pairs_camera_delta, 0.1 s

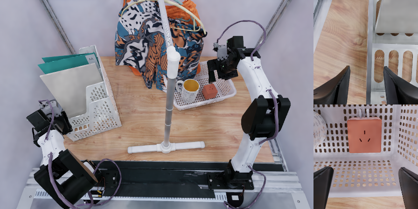R 308 -129 874, -11 5 99, 97 -21 12, 76. L -449 109 850, -24 -19 95, 93 -32 17, 36. Camera 858, -1 -51 -86

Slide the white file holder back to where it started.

R: position x=+0 y=+0 z=+0 grip=+1 | L: position x=+19 y=+9 z=-35 rotation rx=-1.2 ry=+2.9 rz=+0.5 grip=+1
